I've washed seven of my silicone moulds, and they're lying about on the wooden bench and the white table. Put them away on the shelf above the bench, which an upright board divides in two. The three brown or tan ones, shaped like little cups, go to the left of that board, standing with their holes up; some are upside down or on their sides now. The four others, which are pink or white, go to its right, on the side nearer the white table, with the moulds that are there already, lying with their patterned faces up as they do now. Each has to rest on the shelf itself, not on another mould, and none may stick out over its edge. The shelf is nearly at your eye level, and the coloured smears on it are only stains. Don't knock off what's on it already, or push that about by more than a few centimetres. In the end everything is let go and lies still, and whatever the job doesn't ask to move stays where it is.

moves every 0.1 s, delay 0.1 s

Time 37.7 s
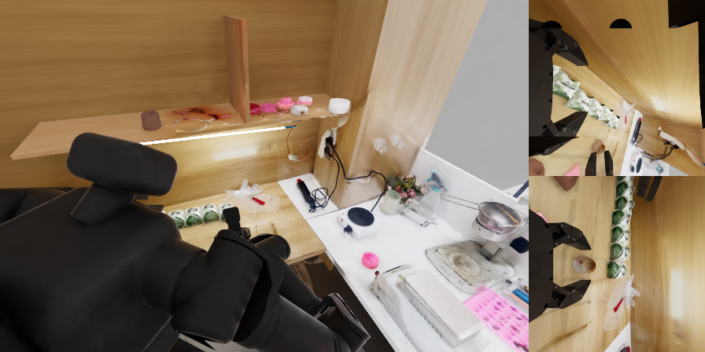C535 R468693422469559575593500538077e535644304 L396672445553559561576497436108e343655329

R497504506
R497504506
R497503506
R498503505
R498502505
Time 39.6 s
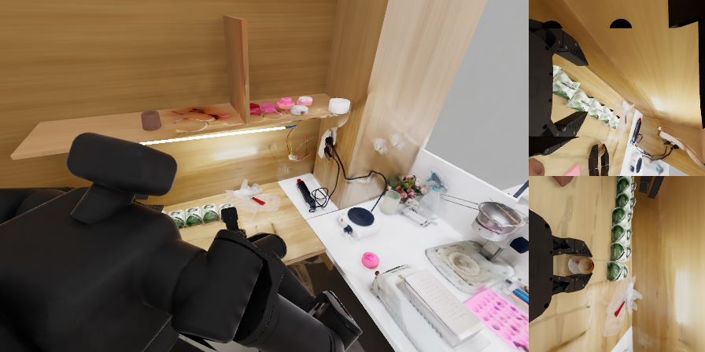C535 R465694424469560574592501538040e533646308 L396672445553559561576497436108e343655329

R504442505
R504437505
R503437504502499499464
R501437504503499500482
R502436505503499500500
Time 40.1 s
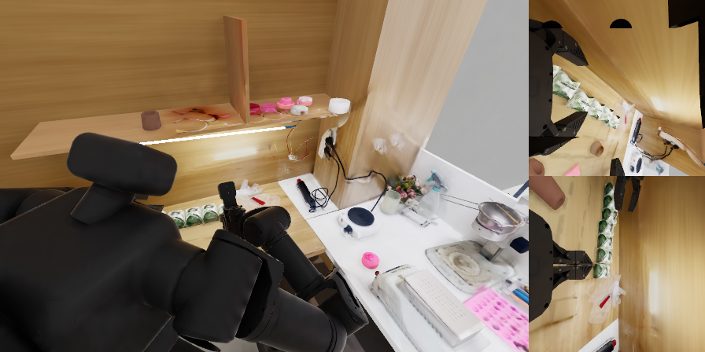C535 R465667424468560573592501539000e536642315 L396672445553559561576497436108e343655329

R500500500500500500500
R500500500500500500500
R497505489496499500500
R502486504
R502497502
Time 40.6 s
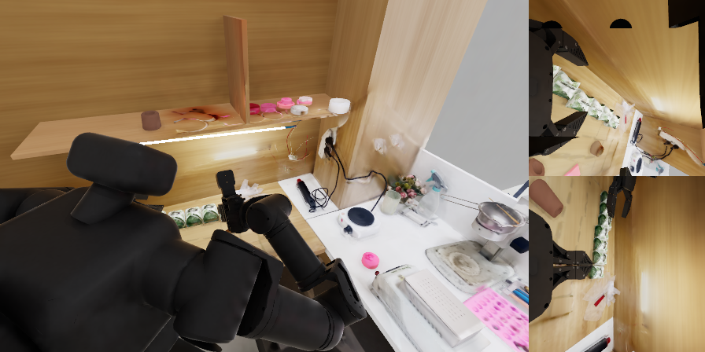C535 R465659423467560573592502540000e536640318 L396672445553559561576497436108e343655329

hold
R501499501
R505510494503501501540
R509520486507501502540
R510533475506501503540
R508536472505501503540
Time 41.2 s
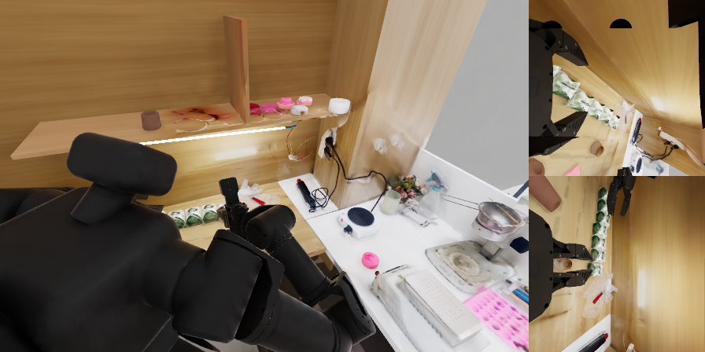C535 R468663420467551579592500539036e539640307 L396672445553559561576497436108e343655329

R506534474504500502540
R503524481502500501540
R503520485502500501528
R504517489503500502516
R505521487501501501506
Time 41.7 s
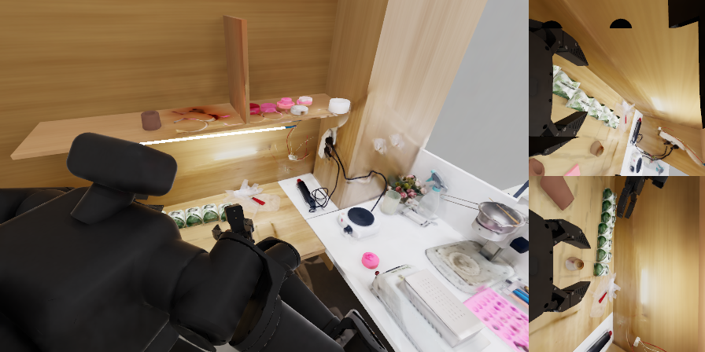C535 R470672413466543583592500538088e541637289 L396672445553559561576497436108e343655329

R504517489501501501500
R503513491
R503512492500500500500
R503510494501500500500
R502510494501500501500
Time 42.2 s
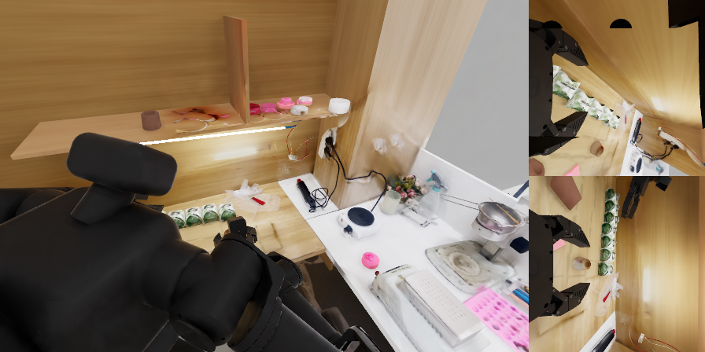C535 R472677410466540585593500537089e541636283 L396672445553559561576497436108e343655329

R502510494
R502510494501500500500
R501507496
R501506496
R500503498
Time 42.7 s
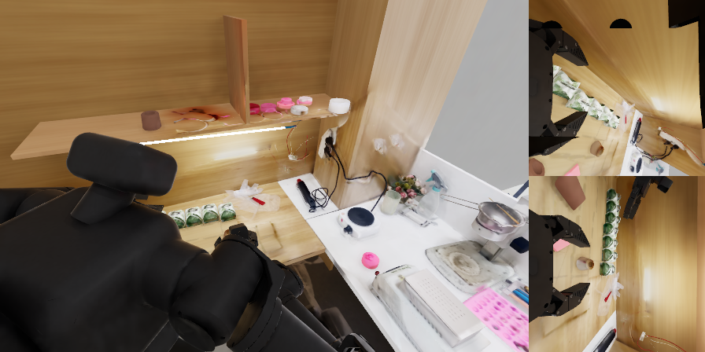C535 R472679408466538586593500537089e541635281 L396672445553559561576497436108e343655329

R500503498
R500502499
R500502499
R500502499
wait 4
R498508507500494500490
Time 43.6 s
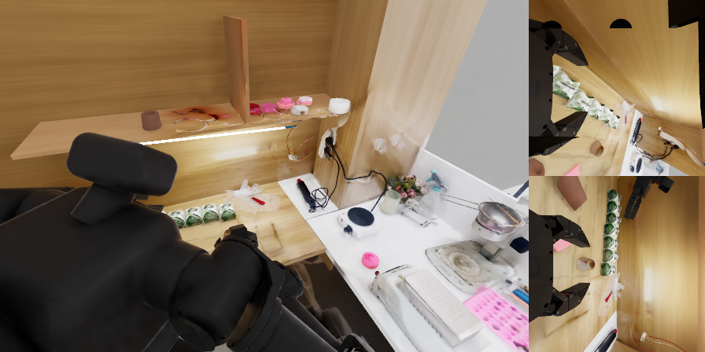C535 R472680408466538586593500537089e541636282 L396672445553559561576497436108e343655329

R496516514500488500490
R497520523501487500492
R495520524502489500500
R495516520501492500500
R494512516500496500500
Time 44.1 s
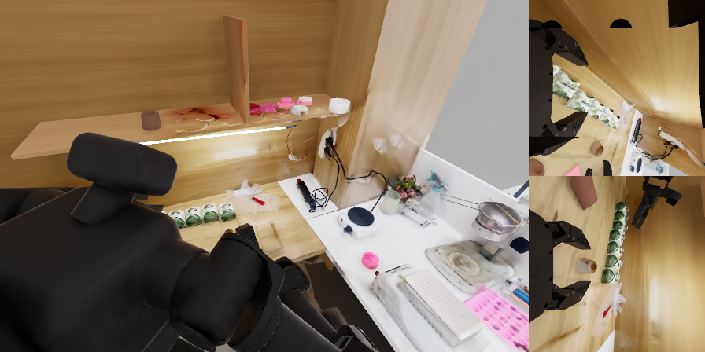C535 R469690415448538576583500556080e539640289 L396672445553559561576497436108e343655329

R494509515
R493508512
R494507509
R495504508
R495503507
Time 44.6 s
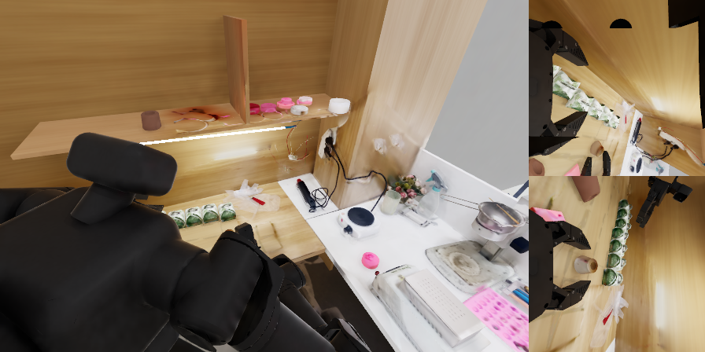C535 R467695420448538576582500557080e535644293 L396672445553559561576497436108e343655329

R496503506
R496503506
R496503506501499501500
R496502506
R499501504500500500460
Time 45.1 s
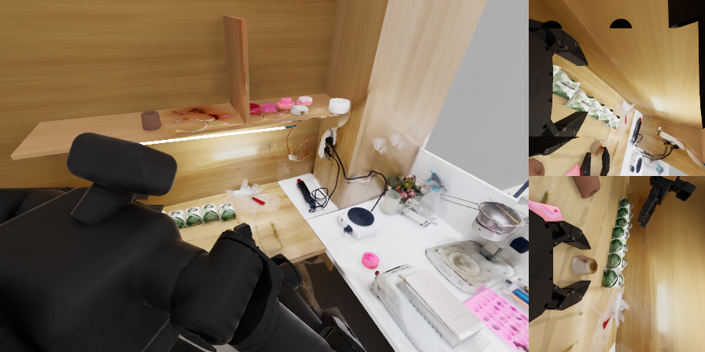C535 R465697422447538576582500557080e533646295 L396672445553559561576497436108e343655329

R499498502500500500460
R499497502501500500460
R499497502501500500460
R499498501500500500460
R499498501500500500460
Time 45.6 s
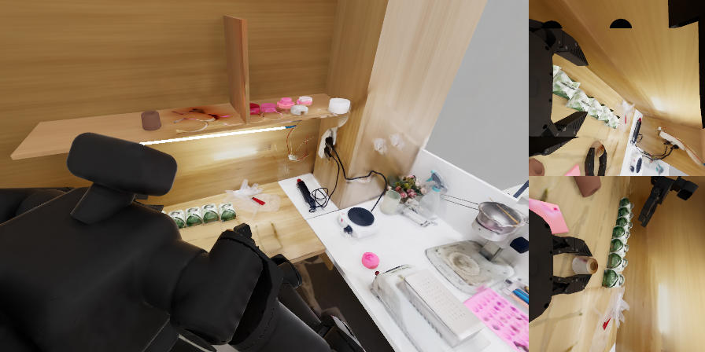C535 R465697422447538576582500557044e533646296 L396672445553559561576497436108e343655329

R499498501501500500460
R500498501
hold
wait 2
R500497500
R500494500
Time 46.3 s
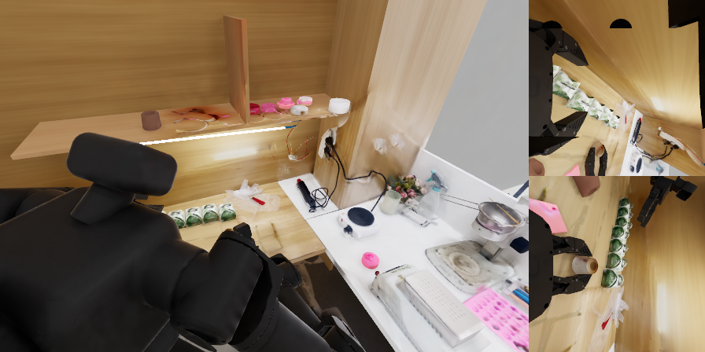C535 R465697423447538576582500557044e533646296 L396672445553559561576497436108e343655329

R500491500
R501491501
R502493502
R502496502
R502498501
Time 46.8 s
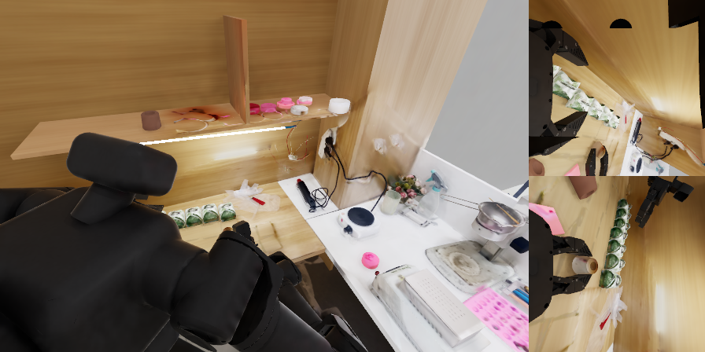C535 R464694423447538576582500558044e534645296 L396672445553559561576497436108e343655329

R502498501
R502498501
R501498501
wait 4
R500489500
R500479500
R500471501
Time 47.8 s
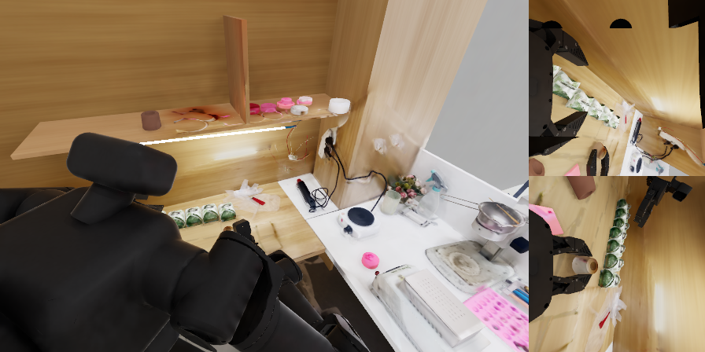C535 R464690423447538576582500557044e535644296 L396672445553559561576497436108e343655329

R500471500
R500469500
R499467501
R498464501
R497462501
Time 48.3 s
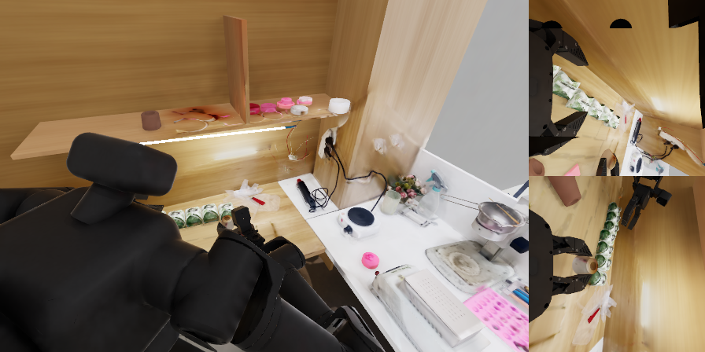C535 R464677422447538576582500557044e540640297 L396672445553559561576497436108e343655329

R496458501
R495454501
R495451501
R494451501
R494451501
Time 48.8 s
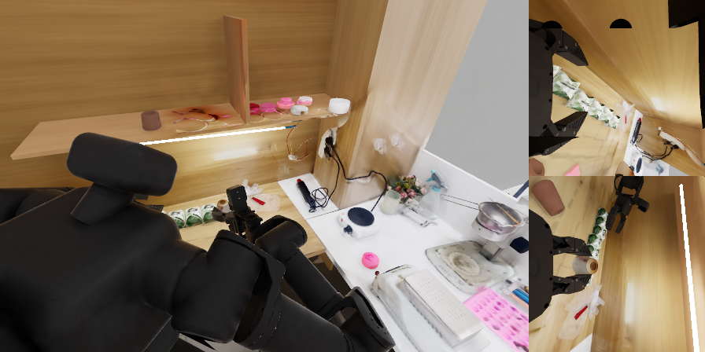C535 R462654422447539576582500557044e543636303 L396672445553559561576497436108e343655329

R493449501
R493448502
R493449502
R493448502
R494448502
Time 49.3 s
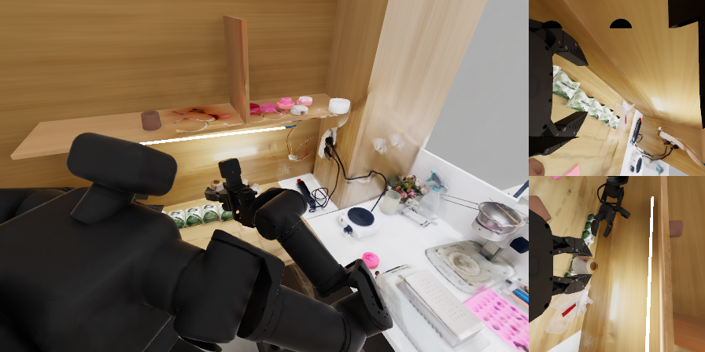C535 R459631422447539575582501557044e545631316 L396672445553559561576497436108e343655329

R494448503
R494449504
R494449503
R494449503
R494451503
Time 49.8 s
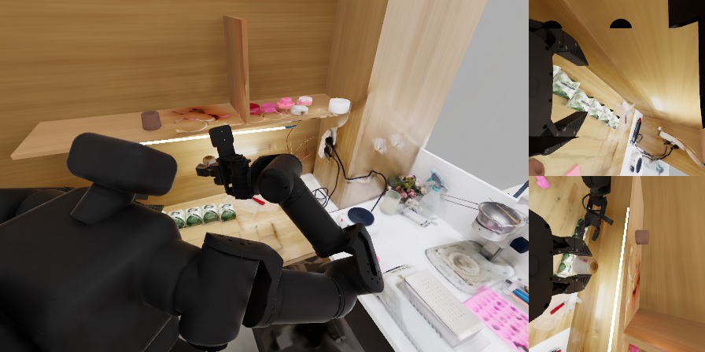C535 R455607422447538576582500557044e545621333 L396672445553559561576497436108e343655329

R493452502
R493452502
R493451502
R490452505
R488452508
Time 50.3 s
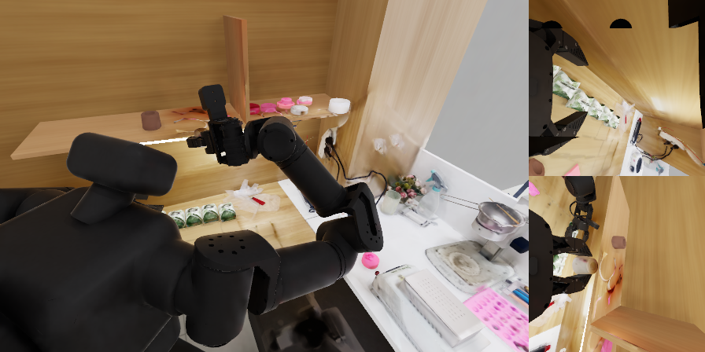C535 R452586422447538576582500557044e544605344 L396672445553559561576497436108e343655329

R483465516
R480477523
R480487523
R480497525
R478506528
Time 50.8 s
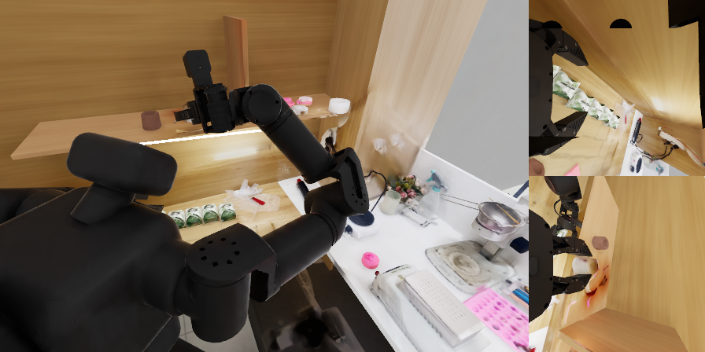C535 R444571431447537577582499557044e537592355 L396672445553559561576497436108e343655329

R478511526
R485508517
R489511513
R491513512
R491515511
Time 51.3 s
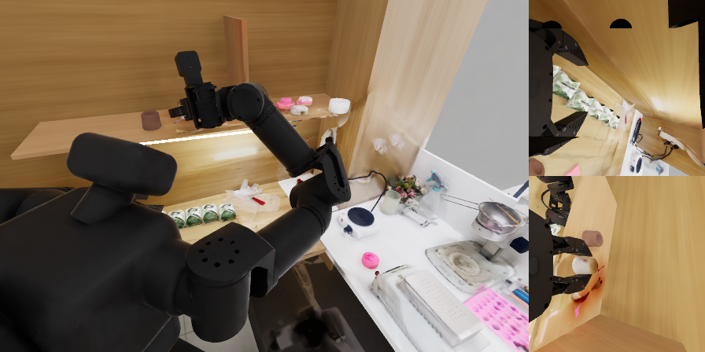C535 R437575441447537577582499557044e530592361 L396672445553559561576497436108e343655329

R493513509e500500500
R494511507e502498499
R497509506
R496507505
R496506505
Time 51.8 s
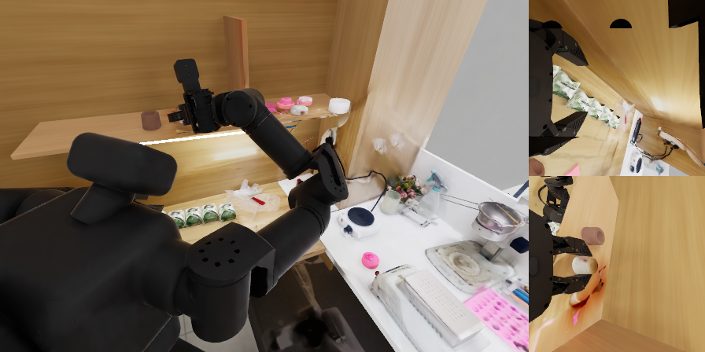C535 R434579445447537576582499557044e529593362 L396672445553559561576497436108e343655329

R496507505
R496508505
R496507504e502497499
R497505502e503495498
R501502501
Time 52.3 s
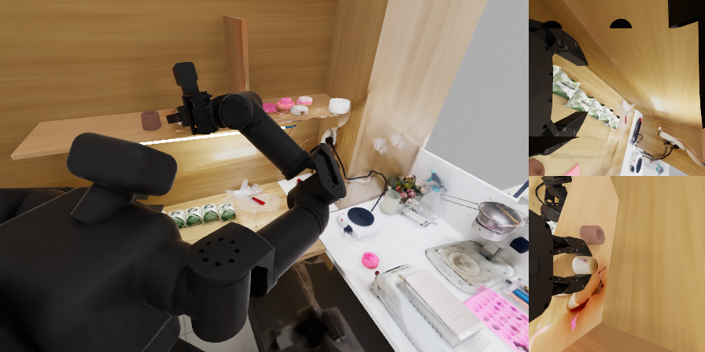C535 R433581447447537576582500558044e528593362 L396672445553559561576497436108e343655329

hold
hold
R499502501
hold
hold
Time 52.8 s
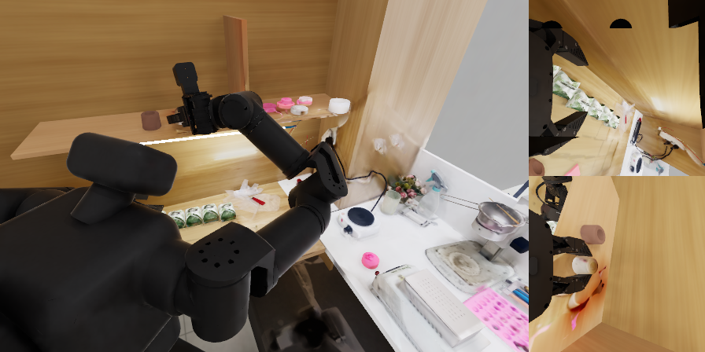C535 R433582447447537576582499558044e529592362 L396672445553559561576497436108e343655329

hold
hold
R500500500499500501528
R500500500499500501528
R500500500500500500526
R500500500500500500512
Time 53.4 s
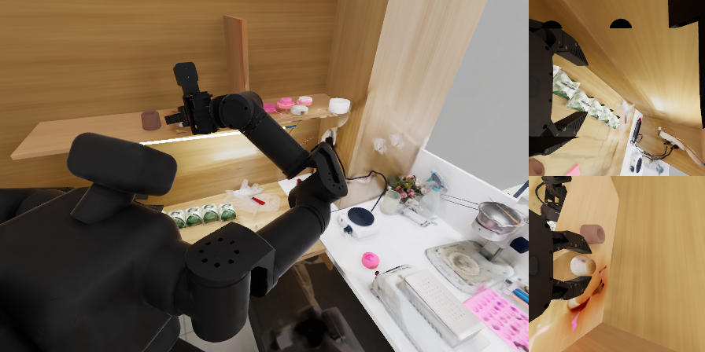C535 R433582447447537576582500557063e529592362 L396672445553559561576497436108e343655329

hold
hold
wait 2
R508497487
R517493476
R516493482
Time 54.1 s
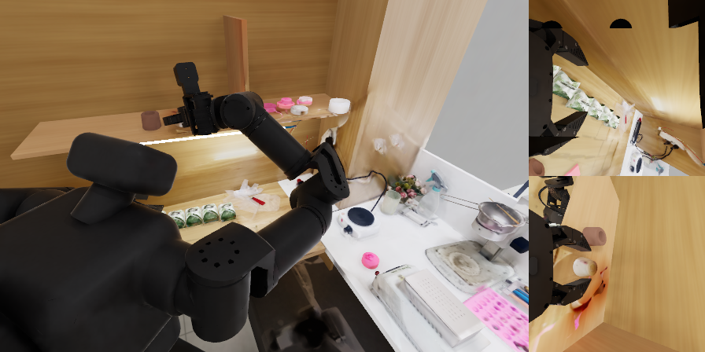C535 R435580442446538575582501558071e532592360 L396672445553559561576497436108e343655329

R516494482501500500519
R518495474500499500519
R523492471500499499515
R515495483500499499506
R514495482500495498500
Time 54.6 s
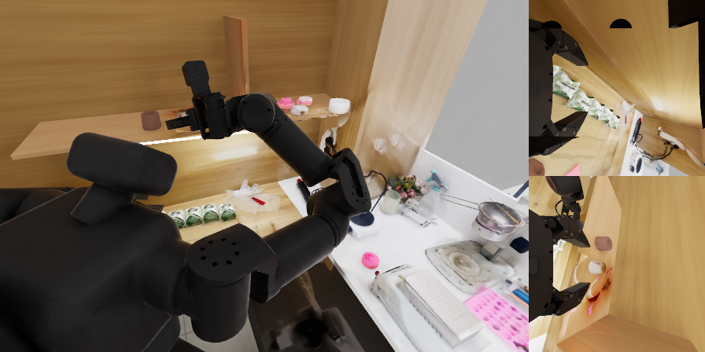C535 R442578431445538574581501559089e539592353 L396672445553559561576497436108e343655329

R515496472498490497500
R519493473499490498500
R518493474499489498500
R519495474498489497500
R518495477498491498500
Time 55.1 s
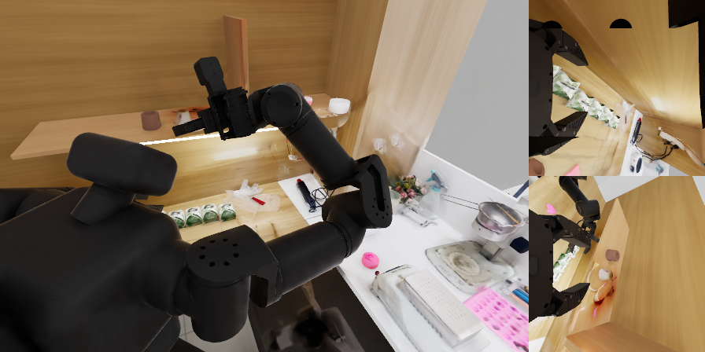C535 R448577417433543561567500574089e546590345 L396672445553559561576497436108e343655329

R511495488499495499500
R509497491499496499500
R508498488499495499500e507493489
R509496489500496499500e509491487
R508498492500497498500
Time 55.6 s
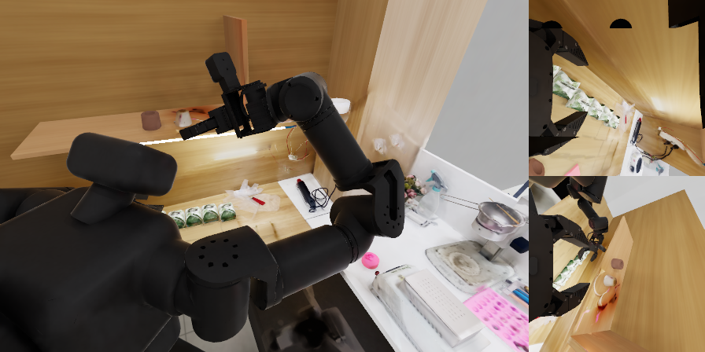C535 R454575409427546551558501582089e549588341 L396672445553559561576497436108e343655329

R506500492499497498500
R505498494500498499500
R505497495500498500500e506493489
R505498495500498500500e507491487
R506500496500499498500
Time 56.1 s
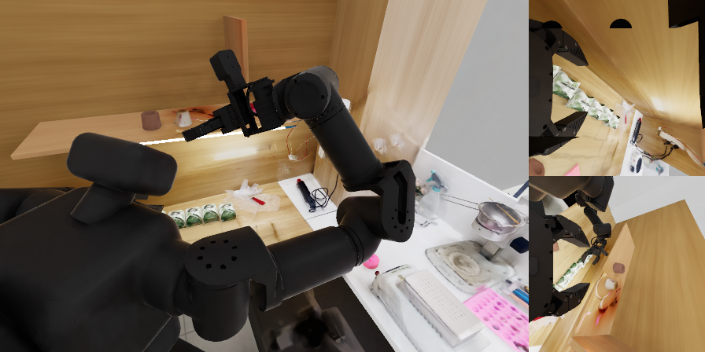C535 R455574405425547546553501585089e551586338 L396672445553559561576497436108e343655329

R504501496499498498500
R502501498
R501499501e503497494
Re503497494
R502501501
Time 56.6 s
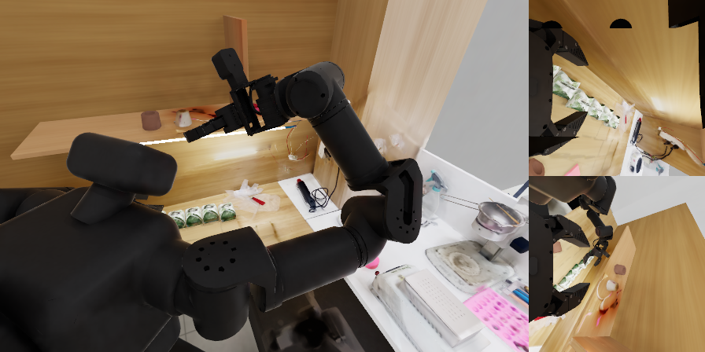C535 R456574404425549544551501586089e552584335 L396672445553559561576497436108e343655329

hold
hold
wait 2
R501503503500501500500e502502497
R504513511499503500500e502505496
R508527521498505499500e503510495
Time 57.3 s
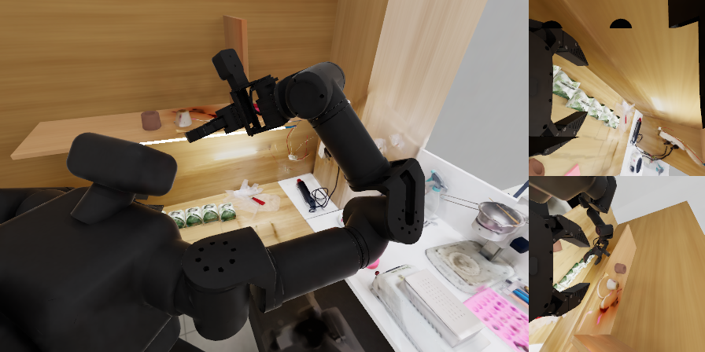C535 R457576406426549546553500585089e553584334 L396672445553559561576497436108e343655329

R512543530497507498500e504514493
R515557533496508497500e505517491
R518571532495508496500e505520488
R519582528495507495500e505522486
R518591519495505494500e505523483
